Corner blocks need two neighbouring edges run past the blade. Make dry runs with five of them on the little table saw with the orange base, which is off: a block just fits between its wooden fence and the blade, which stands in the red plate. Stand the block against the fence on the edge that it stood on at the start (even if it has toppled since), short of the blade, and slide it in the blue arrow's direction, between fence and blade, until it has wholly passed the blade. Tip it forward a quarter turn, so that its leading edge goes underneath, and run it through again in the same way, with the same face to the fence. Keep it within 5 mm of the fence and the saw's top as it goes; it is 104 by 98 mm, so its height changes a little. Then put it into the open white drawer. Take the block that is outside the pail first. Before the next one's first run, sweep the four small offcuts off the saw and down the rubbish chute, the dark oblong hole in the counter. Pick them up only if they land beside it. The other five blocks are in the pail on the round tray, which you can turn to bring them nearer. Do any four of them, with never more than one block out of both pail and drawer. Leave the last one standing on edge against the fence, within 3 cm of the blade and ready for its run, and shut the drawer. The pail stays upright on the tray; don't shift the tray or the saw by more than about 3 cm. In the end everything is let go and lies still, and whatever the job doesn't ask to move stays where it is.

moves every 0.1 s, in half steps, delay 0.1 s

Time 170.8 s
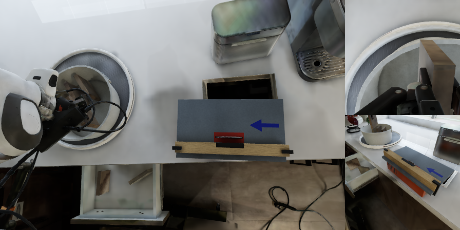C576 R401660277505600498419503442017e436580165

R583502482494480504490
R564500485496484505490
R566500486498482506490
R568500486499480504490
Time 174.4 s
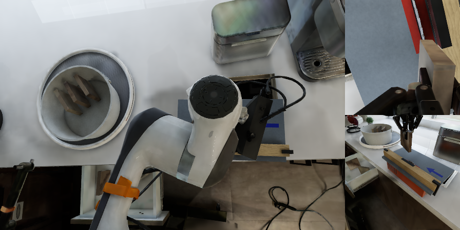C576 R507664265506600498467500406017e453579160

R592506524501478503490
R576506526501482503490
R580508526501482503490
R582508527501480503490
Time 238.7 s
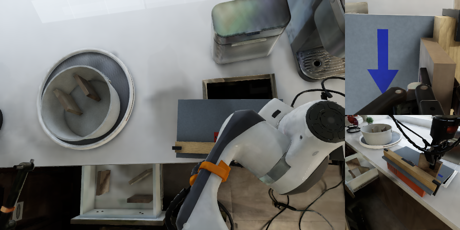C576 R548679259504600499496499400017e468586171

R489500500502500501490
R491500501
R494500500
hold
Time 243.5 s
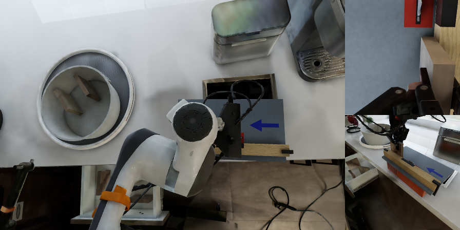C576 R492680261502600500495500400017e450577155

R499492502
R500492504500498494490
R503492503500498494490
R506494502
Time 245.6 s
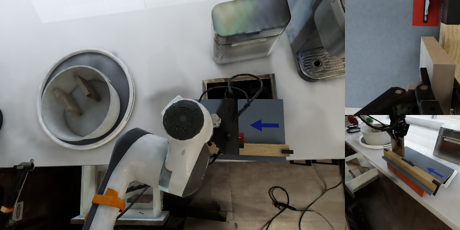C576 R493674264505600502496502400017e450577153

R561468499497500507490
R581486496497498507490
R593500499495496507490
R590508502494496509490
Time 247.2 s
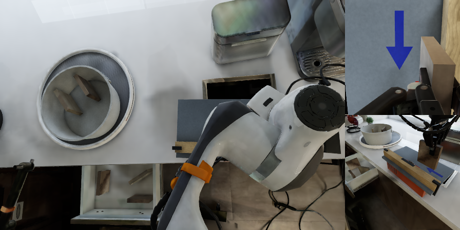C576 R545668264506600500493501400017e466585170

R541536506499494508490
R527544502499494508490
R517542500499494508490
R515540495501494507490
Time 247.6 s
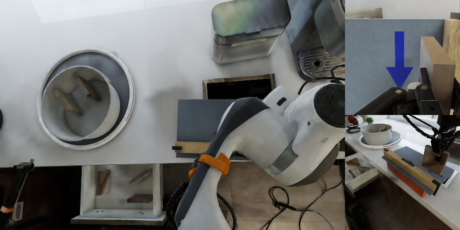C576 R550672264505600499494499400017e469588174

R512534492501494507490
R511532489504494506490
R507530488504494506490
R504526489504494506490
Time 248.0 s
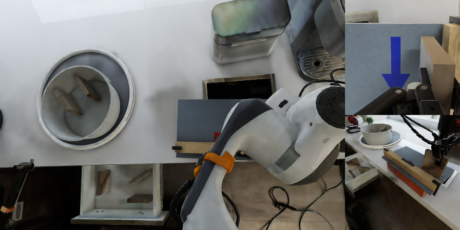C576 R551676263505600498494498400017e470589174

R499524487502496505490
R496522483502496505490
R493522480504496506490
R493520480505496504490
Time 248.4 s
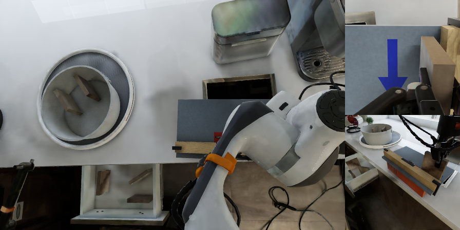C576 R551678261504600498494498400017e470589174

R492516482505494504490
R491510484504494506490
R493506486504494506490
R494506489504494506490
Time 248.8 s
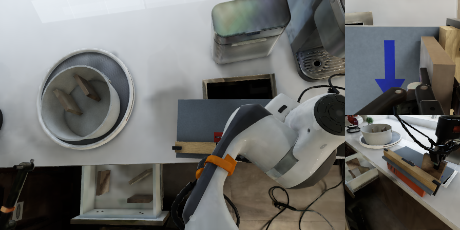C576 R551679261505600498494498400017e470588174

R494506489502496505490
R496506490
R497504492
R497502497
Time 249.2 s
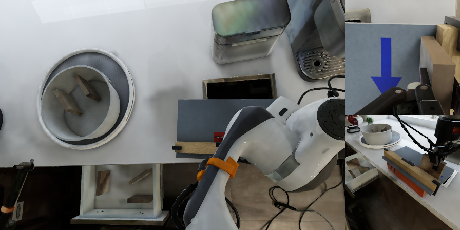C576 R551679259503600499496499400017e470588173

hold
hold
hold
hold
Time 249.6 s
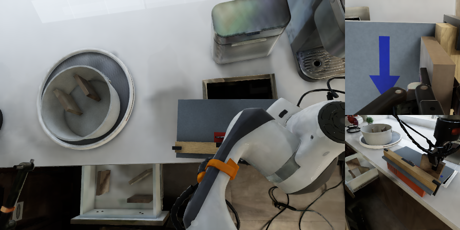C576 R550680259502600499496499400017e469588172

R495502502
R489502500
R483502500502500501490
R477502499
R478500500
R483498500
R489498500
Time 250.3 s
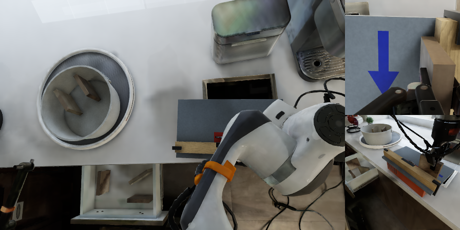C576 R549680258502600500496500400017e469587172

R493500501
R493500501
R493502501
R495500502
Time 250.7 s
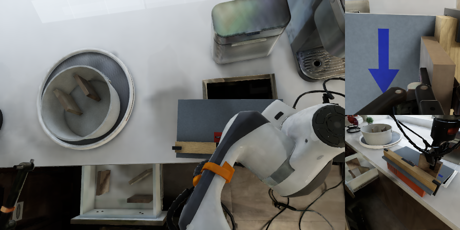C576 R548680258502600500496501400017e468587171

R496500500
hold
R494498500
R489498500
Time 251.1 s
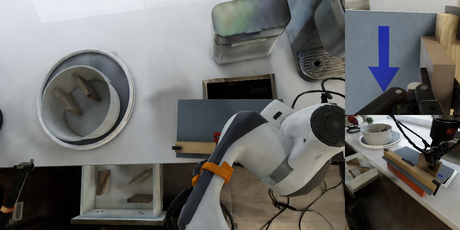C576 R547680259502600500497500400017e468586171

R492500499
R494500500
hold
hold
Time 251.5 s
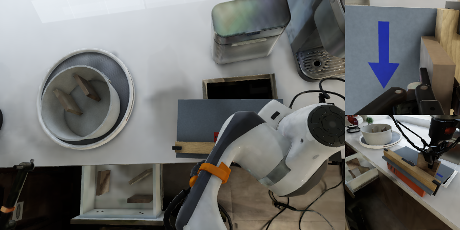C576 R546680259501600500497500400017e468586171

R498500499501504498490
R494500500
R494500500
R496500500
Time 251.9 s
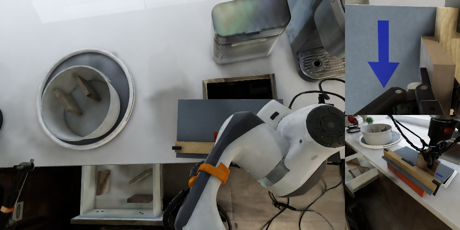C576 R545680259501600501496501400017e467586170

hold
hold
hold
hold
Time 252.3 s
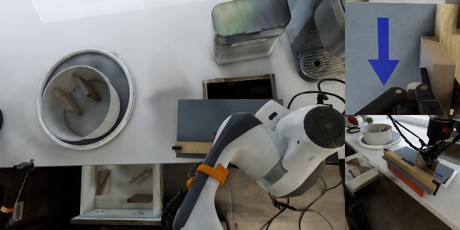C576 R545680259502600501495501400017e467585170

R498500499
R492500499
R483500500
R478498500
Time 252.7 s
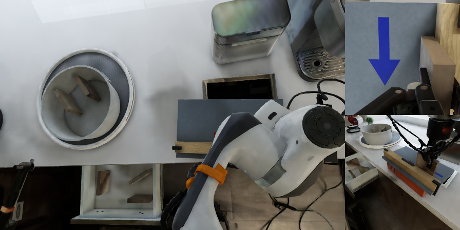C576 R544680259502600501495501400017e467585170

R475498498
R471498497
R469498496
R469498496
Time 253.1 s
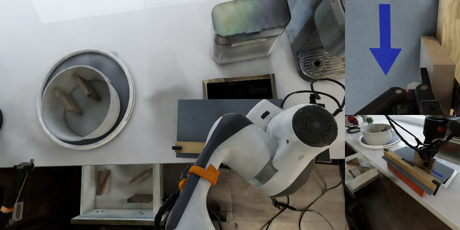C576 R539680259501600501495501400017e465584168

R467498497
R467498497
R467498497
R465498497
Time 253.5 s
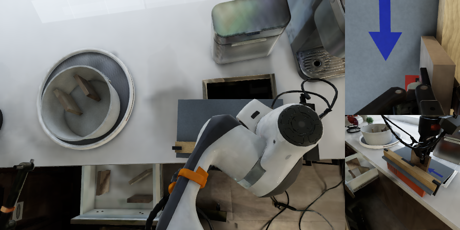C576 R534680260501600501495501400017e463583167

R465498497
R462498498
R460498497
R460498497
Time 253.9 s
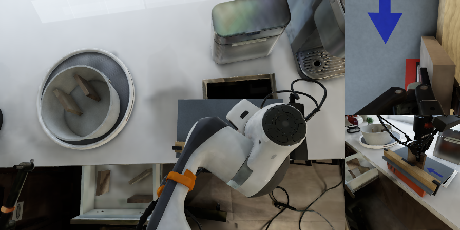C576 R527680260501600501495501400017e460582165

R460498497
R462498498
R462498498
R462498498
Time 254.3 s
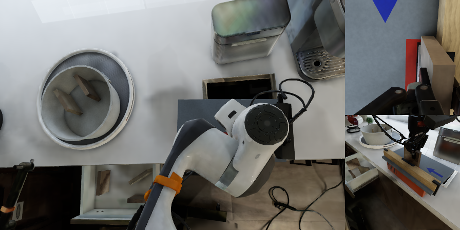C576 R521680260501600501495501400017e458580162

R462498498
R462498498
R462498498
R462496498
